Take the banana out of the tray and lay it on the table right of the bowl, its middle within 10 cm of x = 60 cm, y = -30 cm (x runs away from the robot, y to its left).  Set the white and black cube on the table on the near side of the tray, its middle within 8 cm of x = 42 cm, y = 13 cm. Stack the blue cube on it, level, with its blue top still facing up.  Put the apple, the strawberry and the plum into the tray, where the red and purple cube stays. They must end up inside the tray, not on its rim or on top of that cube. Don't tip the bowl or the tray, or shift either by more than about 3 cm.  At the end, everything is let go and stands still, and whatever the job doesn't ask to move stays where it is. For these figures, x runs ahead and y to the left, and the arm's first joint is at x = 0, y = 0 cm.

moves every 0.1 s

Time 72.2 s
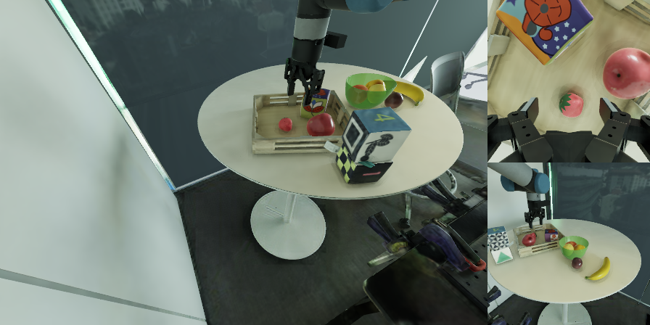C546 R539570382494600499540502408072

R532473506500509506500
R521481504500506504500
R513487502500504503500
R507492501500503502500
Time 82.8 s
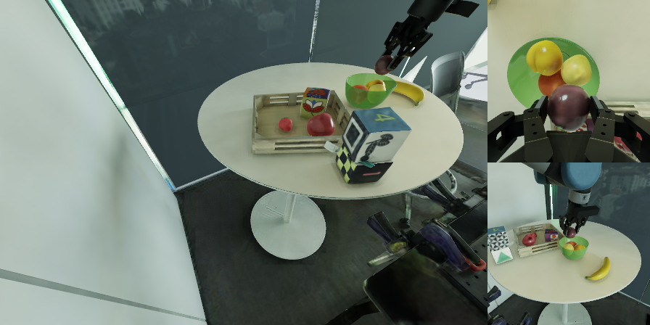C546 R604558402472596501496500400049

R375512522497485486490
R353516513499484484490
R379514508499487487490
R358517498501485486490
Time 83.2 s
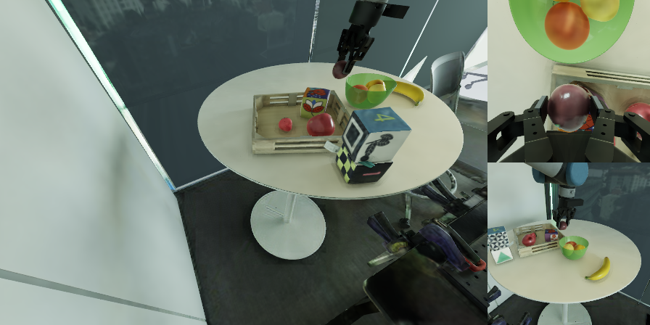C546 R574561407484599497508498400049

R394514495501489490490
R379517486502488489490
R372518477503487489490
R397515479503490491490
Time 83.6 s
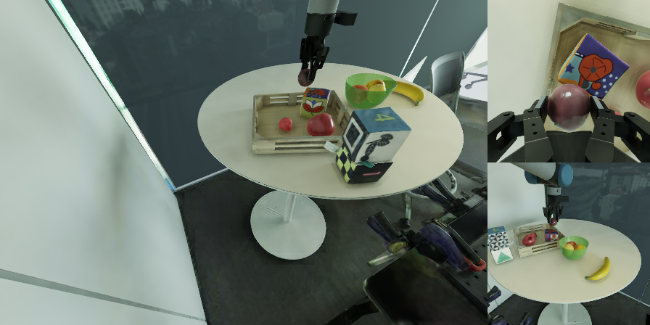C546 R545564405493600497518499402049

R401515475503490491490
R423513478503493493490
R446510483502495495490
R466508489501497497490
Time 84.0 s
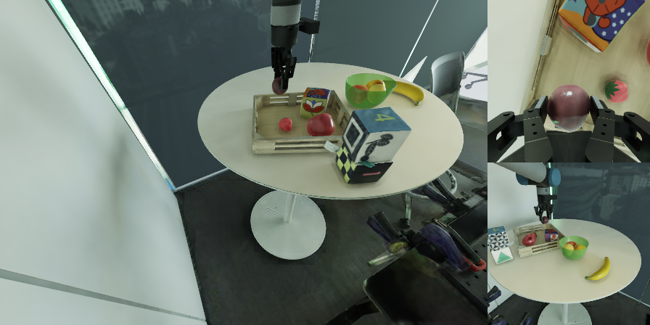C546 R526566400499600500525500403049

R482506493
R491505496
R496504498
R498504499
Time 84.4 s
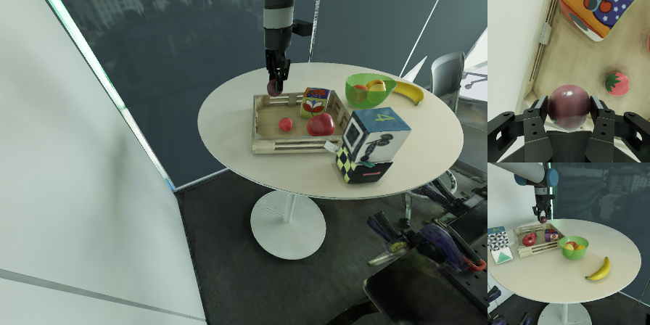C546 R522567399500600500526500403049

R499503499
R500503500
hold
hold
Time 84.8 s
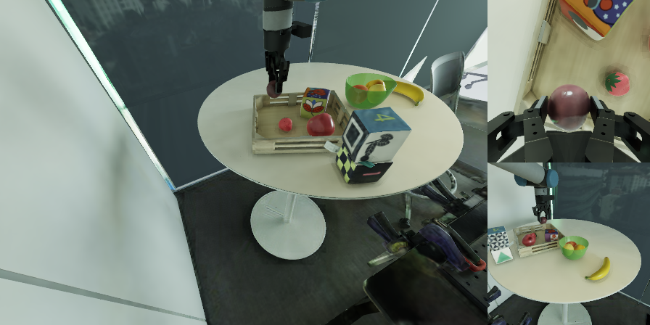C546 R522568399500600500526500403049

hold
R501505500
R501511500
R501514500
R501519500
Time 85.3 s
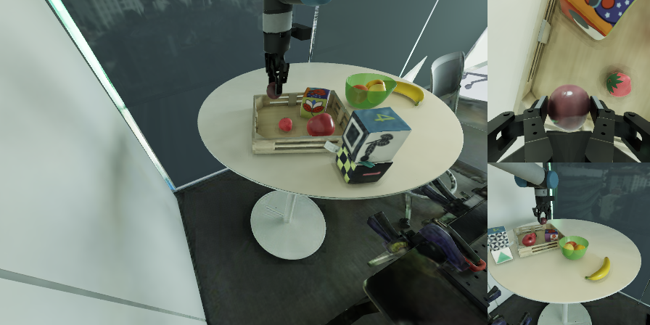C546 R522569399500600500526500403049

R501521500
R501524500
R501525500
R501526499
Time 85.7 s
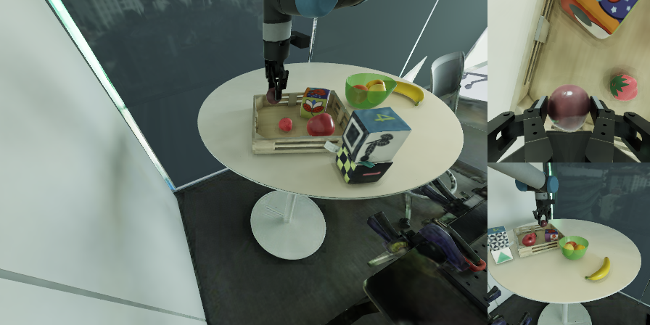C546 R522574399500600500526500403049

R501526499
R501527499
R501527499
R501527499
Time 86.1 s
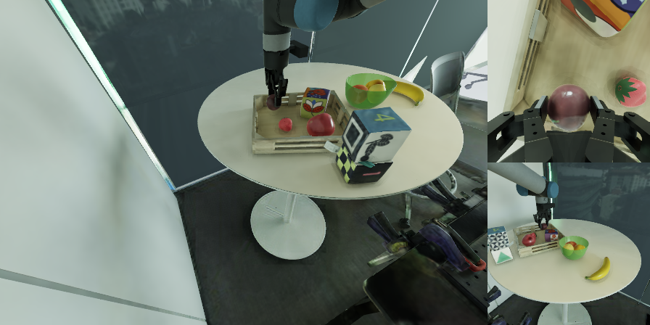C546 R522580399500600500526500403049

R501527499
R501522499
R501518499
R501513499
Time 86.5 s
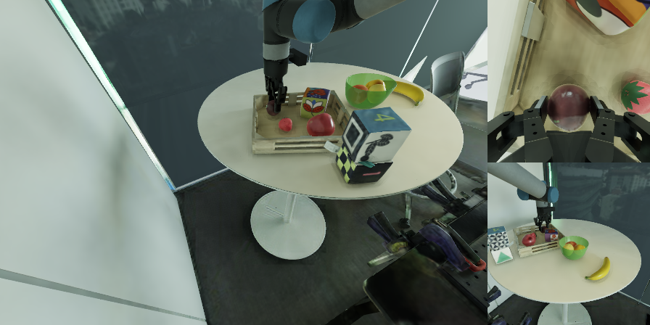C546 R522586399500600500526500403049

R501510499
R502507499500500500521
R502505499500500500521
R502504498500500500521
